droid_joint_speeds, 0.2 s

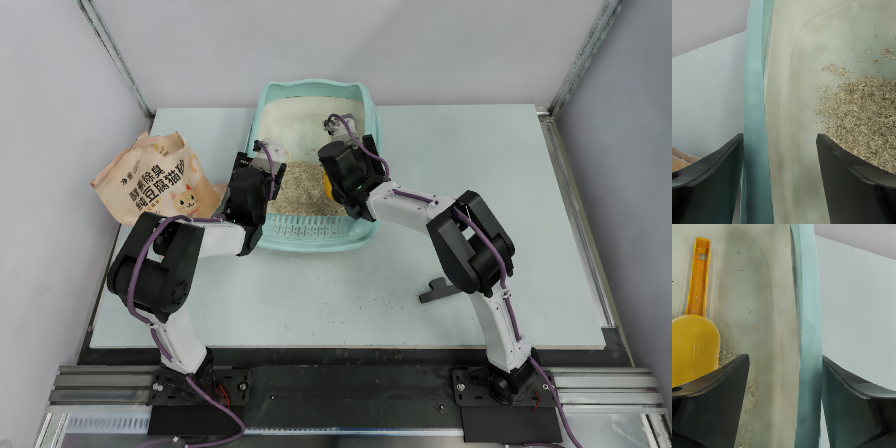R joints 41 124 90 5 47 0, 495 -35 121, 93 -17 -34, -4 -93 37, 56. L joints -19 103 45 45 -21 17, 470 220 118, 98 5 -21, -3 -93 -36, 57. Camera -174 5 949, 51 3 -86, 1 -100 -3

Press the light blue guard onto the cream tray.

[0.02, 0.00, 0.02, -0.02, 0.00, 0.01, 0.25, -0.01, -0.01, 0.01, -0.04, 0.01, 0.00, 0.25]
